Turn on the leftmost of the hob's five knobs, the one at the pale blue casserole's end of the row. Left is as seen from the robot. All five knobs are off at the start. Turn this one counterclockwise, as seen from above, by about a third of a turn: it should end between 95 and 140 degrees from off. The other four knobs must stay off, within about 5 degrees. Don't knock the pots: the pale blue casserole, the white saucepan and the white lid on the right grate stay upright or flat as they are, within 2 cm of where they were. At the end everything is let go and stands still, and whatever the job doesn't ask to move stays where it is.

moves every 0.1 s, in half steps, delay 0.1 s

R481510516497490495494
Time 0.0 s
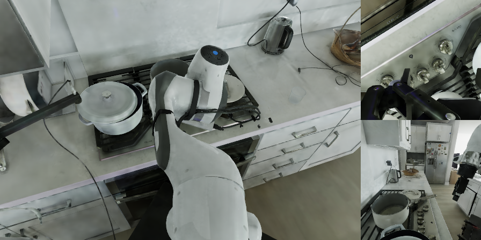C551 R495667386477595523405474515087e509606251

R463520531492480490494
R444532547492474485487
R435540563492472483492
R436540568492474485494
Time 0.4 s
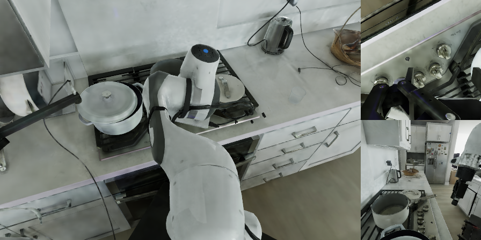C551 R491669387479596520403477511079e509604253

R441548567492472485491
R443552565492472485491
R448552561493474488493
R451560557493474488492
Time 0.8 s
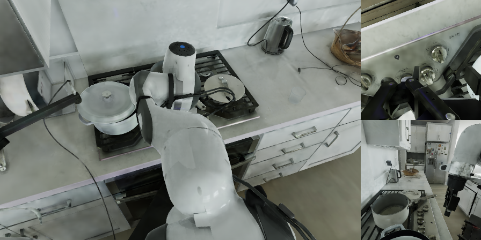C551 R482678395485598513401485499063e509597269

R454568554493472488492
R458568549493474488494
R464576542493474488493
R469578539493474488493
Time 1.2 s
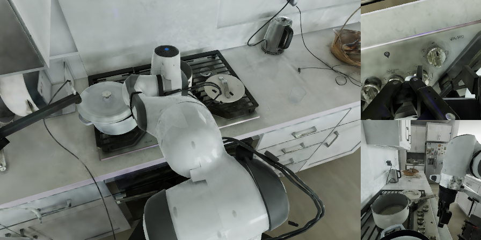C551 R476689400490599507401491488054e509593282

R474576534493474488495
R481552530496480493500
R485544525495482495500
R490538522497484495500
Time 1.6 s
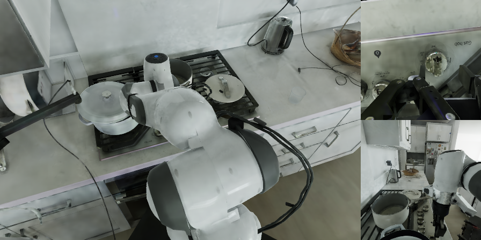C551 R473700403496600502402496478048e509592294

R492536521498484493500
R493532519500486494500
R495528517499486496500
R495516517501490496500
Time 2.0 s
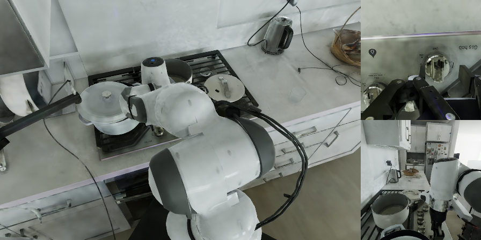C551 R472706404498600500404498473048e509592300

R498512516501492498500
R498510516502494499500
R498512514
R498514514
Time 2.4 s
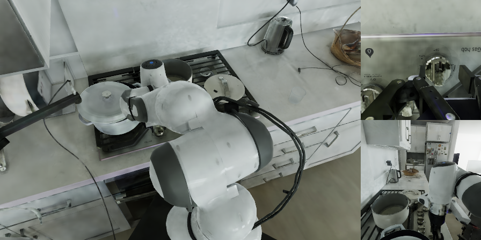C551 R471709404499600499405499470048e509592303

R501514513
R501510511
R501506511
R502502509
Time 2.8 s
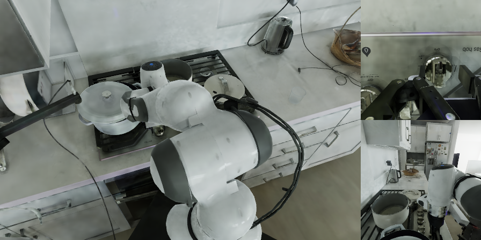C551 R471711405499600499405499469048e510593305

R504498509
R504498509
R504498509
R502498507
R503498505
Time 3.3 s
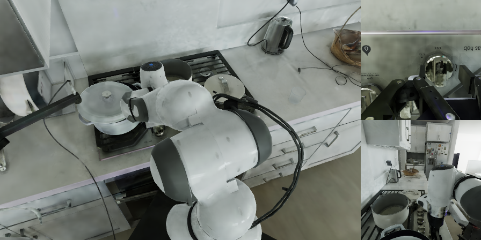C551 R471711405500600500405499469048e510593305

hold
hold
hold
hold
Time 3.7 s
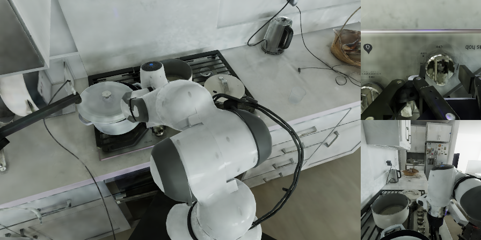C551 R471711406500600500405500469048e510593305

hold
R500500500500498500460
R500500500500498500460
R500500500500498500460
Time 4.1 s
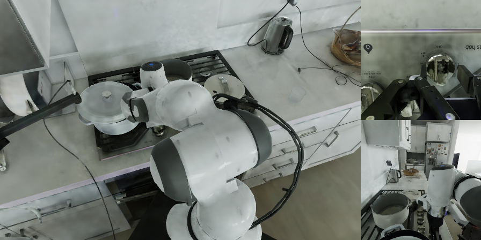C551 R471711406500600500405500469041e510593305

R500500500500500500464
R500500500500500500473
R500500500500500500482
R498500499500500500485
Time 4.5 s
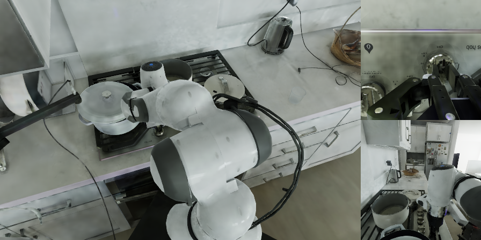C551 R471711406500600500405500468015e510593305

R498500499500500500485
R498500499500500500485
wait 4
R498500499500472500490
R498500499500444500490
R498500499498404499490
R498500499498376501490
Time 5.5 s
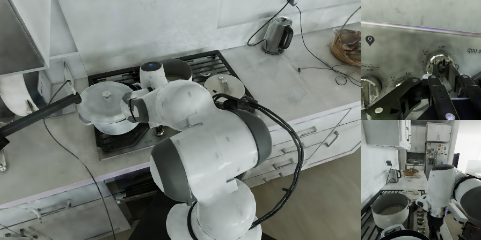C551 R471711406501600500412501453015e510593305

R498500499498358501490
R498500499498354501490
R498500499498390501490
R498498499498388501490
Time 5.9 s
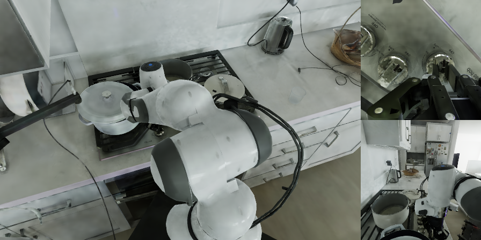C551 R471711406501600501460501408016e510593305

R498498499498376501490
R498498499496358501490
R498498499496350501490
R498498499496366501490
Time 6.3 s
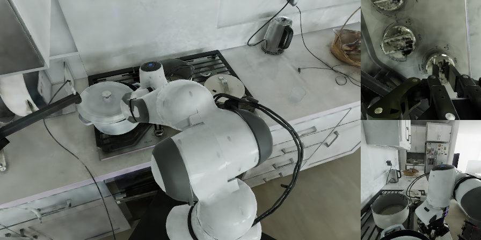C551 R471711406501600501523501403016e510593306

R498498499496384501490
R498498499496426501490
R498498499496458501490
R498498499496480501490
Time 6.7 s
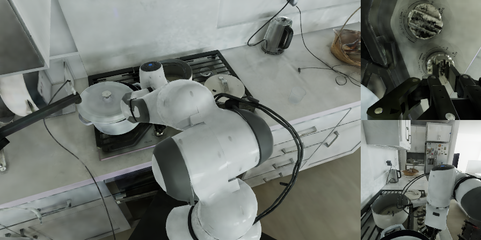C551 R471711406501600502570501428016e510593306

R498498499496490501490
hold
hold
hold
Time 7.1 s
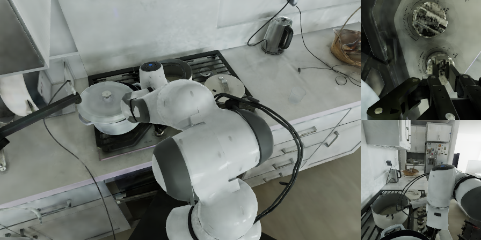C551 R471711406501600501574501433016e510593306

hold
hold
R498498501498502501514
R498498501500502500514
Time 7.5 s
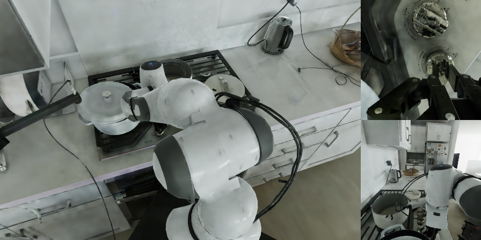C551 R471711406501600500574500433016e511593307

R498500501500502500514
R499500498500502500508
R501504496
R501504496
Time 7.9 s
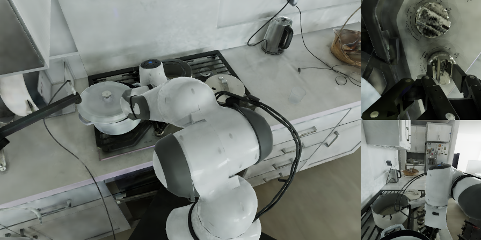C551 R471711407500600499574499433030e511593307

R501502496
R501502496
R501502496
R501502496
R501502496
R501482496502500501518
R501464498502500501518
R501424498502500501515
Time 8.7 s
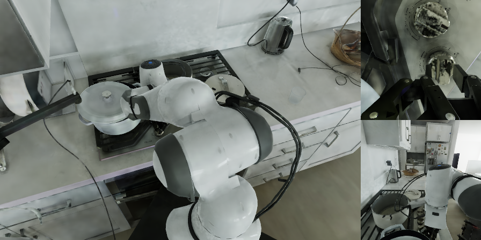C551 R471711406500600499574499433037e511593307

R502388499502500501507
R502374501
R502376501
R502414499
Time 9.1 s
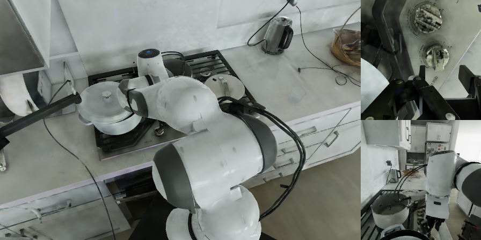C551 R471698406501600500573499432048e511592301

R502452499
R502480499
R502494501
R501496502
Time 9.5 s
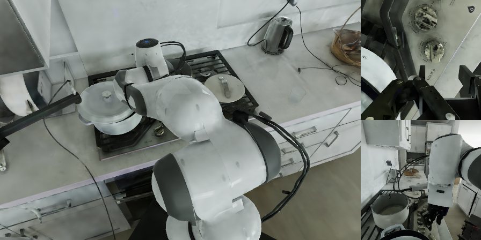C551 R471690406501600501573500431048e511592297

R499496502
R499496502
R498496501
R498498501
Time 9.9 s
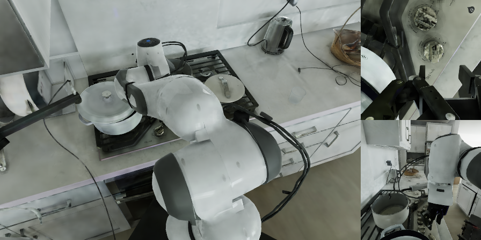C551 R472690406500600500574500432048e511592297

hold
hold
hold
hold
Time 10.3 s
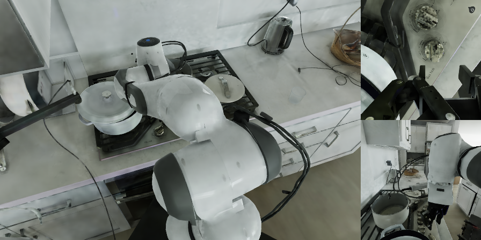C551 R471690406500600500574500433048e511592297

hold
hold
hold
hold
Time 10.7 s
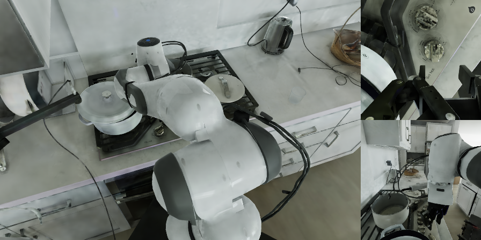C551 R471690406500600500574500433048e511592297

hold
hold
hold
hold
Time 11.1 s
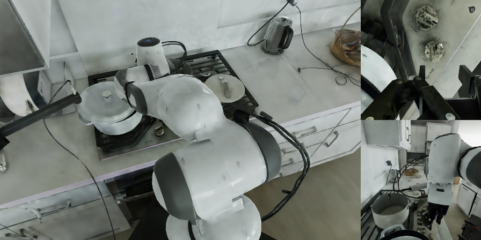C551 R471690406500600500574500433048e511592297

hold
hold
hold
hold
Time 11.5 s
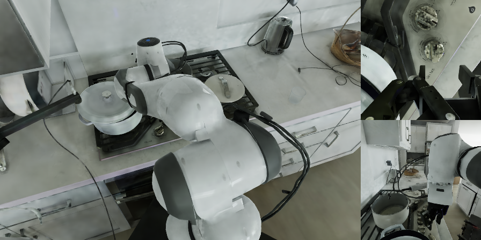C551 R471690406500600500574500433048e511592297

done
